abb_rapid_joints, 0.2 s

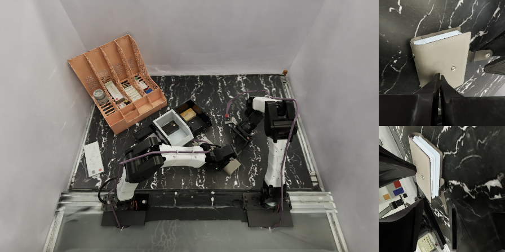R joints 2 130 83 -85 -41 -57, 237 -205 36, -53 63 -57, 41 -40 -82, 37. L joints -72 115 77 -27 -21 -109, 172 -136 38, 46 -25 -85, 55 -68 49, 0. Camera -182 10 962, 51 1 -86, 0 -100 -2
T_ROB_R: MoveAbsJ [2.5,129.9,83.5,-84.8,-40.7,-56.5], vmax, fine, tool0;
T_ROB_R: g_MoveTo 36.6;
T_ROB_L: MoveAbsJ [-72.1,114.9,76.7,-27.4,-21.0,-108.7], vmax, fine, tool0;
T_ROB_L: g_MoveTo 0.0;

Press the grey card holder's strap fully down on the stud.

T_ROB_R: MoveAbsJ [5.4,124.2,78.7,-84.6,-43.7,-53.6], vmax, fine, tool0;
T_ROB_R: g_MoveTo 38.0;
T_ROB_L: MoveAbsJ [-71.9,115.5,76.7,-27.8,-21.5,-108.8], vmax, fine, tool0;
